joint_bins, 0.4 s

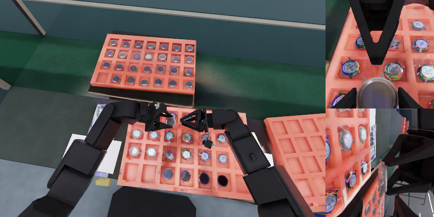R joints -40 30 48 -66 58 -2 -71, 478 -93 187, -9 96 -28, -3 28 96, 32. L joints 34 -6 -21 68 34 -65 -49, 470 -37 187, 10 -86 -51, -99 -11 -1, 42. Camera 238 -44 795, 42 6 -90, 15 -99 0

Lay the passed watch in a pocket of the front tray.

127 121 134 127 130 131 137 69 128 128 128 128 128 128 128 90
